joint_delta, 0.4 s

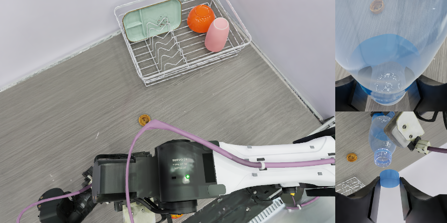R joints 62 105 111 -70 3 -98, 241 62 246, 24 38 -89, 29 85 44, 31. L joints -16 85 22 30 47 45, 283 114 57, 36 -86 -37, -92 -25 -31, 54. Camera 142 8 758, 28 -18 -94, -53 -85 0

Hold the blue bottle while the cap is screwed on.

R500497493478504488469 L502500496508500500460
